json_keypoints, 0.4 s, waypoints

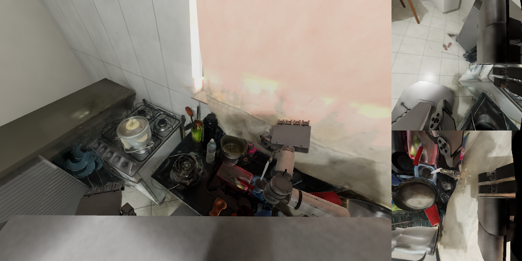R 420 -410 359, -2 -31 -95, -29 91 -30, 69, tips -106 -36 152, -138 -106 148, -119 -130 147, -51 -80 42, -34 -101 42. L 139 325 270, -21 12 -97, 51 86 0, 129, tips -106 23 157, -177 161 136, -153 183 138, -46 83 41, -29 103 40. Base. Camera 36 1 915, 66 1 -76, 1 -100 -1
{"right": {"points": [422.6, -372.8, 472.6, 433.5, -451.1, 371.9, 407.3, -369.8, 345.5], "thumb": [-105.6, -36.0, 152.3], "index": [-138.1, -106.4, 148.4], "middle": [-119.5, -129.7, 147.2], "ring": [-51.5, -80.1, 41.9], "little": [-34.4, -100.9, 42.0]}, "left": {"points": [164.4, 310.9, 386.9, 177.3, 389.3, 270.2, 101.4, 261.3, 270.7], "thumb": [-106.0, 23.1, 157.4], "index": [-176.6, 160.8, 136.0], "middle": [-153.3, 182.8, 137.7], "ring": [-46.4, 83.3, 40.9], "little": [-28.5, 103.4, 40.1]}, "base": [0.0, 0.0, 0.000]}

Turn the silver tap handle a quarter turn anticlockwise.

{"right": {"points": [429.6, -374.8, 462.7, 430.0, -453.5, 362.1, 415.3, -371.9, 335.9], "thumb": [-105.4, -35.2, 152.7], "middle": [-119.5, -129.7, 147.1], "ring": [-51.8, -80.3, 41.1], "little": [-34.5, -100.9, 41.8]}, "left": {"points": [164.4, 310.8, 386.9, 177.1, 388.9, 270.2, 101.7, 261.8, 270.6], "thumb": [-105.8, 23.6, 157.2], "index": [-176.3, 160.5, 136.0], "middle": [-152.9, 182.3, 138.0], "ring": [-46.7, 83.5, 40.3], "little": [-28.6, 103.4, 40.2]}}
